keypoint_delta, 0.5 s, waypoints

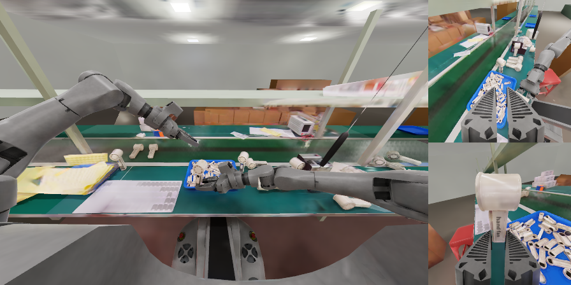R -75 511 439, -88 42 23, 32 16 93, 39. L -94 301 521, 66 71 27, 38 -1 -92, 28. Base. Camera 601, 0 50 87, 100 0 0

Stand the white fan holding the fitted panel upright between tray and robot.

R473531485521529501487509431 L501501501502500496499499504 B500500500
